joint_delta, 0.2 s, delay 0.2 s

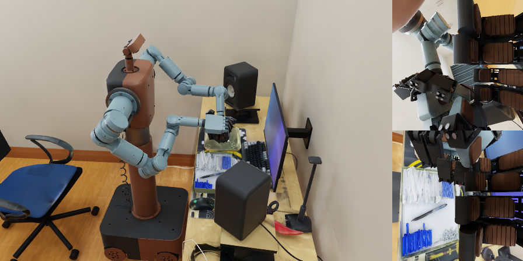R joints 137 -99 14 85 -40 -83 -93, 481 -72 245, 1 32 -95, -92 37 12, 0, tips -70 -85 94, -68 -97 102, -40 -87 81, -14 -82 62, 5 -92 53. L joints -138 -103 -84 45 -38 -78 106, 462 -72 248, -37 -72 58, -22 -55 -81, 17, tips -72 83 99, -69 108 104, -46 118 104, -12 82 60, 8 92 54. Camera 495 -1561 1272, -9 82 -56, 99 10 0

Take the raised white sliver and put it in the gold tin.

R500500500500500500502500t500501501i500500500m500500500r500500500 L499498500497501502500489t501502497i502496497m505486491r500500500l500500500
